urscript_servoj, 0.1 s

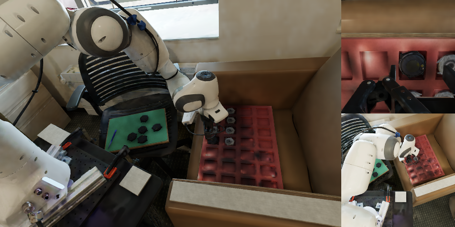R joints -15 77 -9 -85 29 160 26, 552 -271 -231, 1 0 -100, 95 31 1, 69. Camera 21 -546 545, 52 48 -71, 52 -83 -19
servoj([-0.2606, 1.3508, -0.1632, -1.4786, 0.5047, 2.7912, 0.4556])
rq_move(55)

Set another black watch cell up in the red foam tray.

servoj([-0.2123, 1.1992, -0.1163, -1.7518, 0.5373, 2.9205, 0.4404])
rq_move(45)
